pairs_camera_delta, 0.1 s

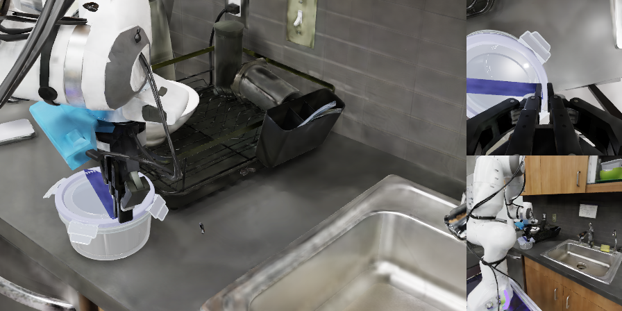R -156 79 1056, -5 84 54, 51 49 -71, 10. Camera 696, 0 -87 -50

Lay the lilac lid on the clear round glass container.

position x=-1 y=+3 z=+16 rotation rx=+0.0 ry=+0.3 rz=-0.6 grip=-10
